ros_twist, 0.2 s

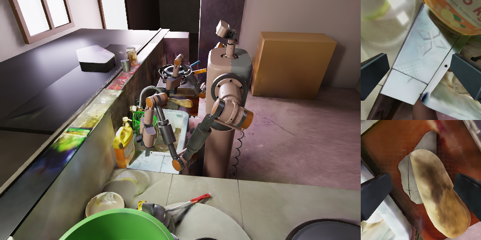R 390 -435 232, 20 -12 -97, -54 -84 0, 77. L 402 284 272, 17 3 -99, 50 -87 6, 78. Camera 92 1125 1059, 12 -82 -56, -99 -14 0

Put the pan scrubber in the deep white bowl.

right_twist: {linear: {x: 0.000, y: 0.000, z: 0.000}, angular: {x: 0.00, y: 0.00, z: 0.00}}
right_gripper: {position: 0.078}
left_twist: {linear: {x: 0.076, y: 0.376, z: 0.071}, angular: {x: 0.15, y: -0.13, z: 1.14}}
left_gripper: {position: 0.078}
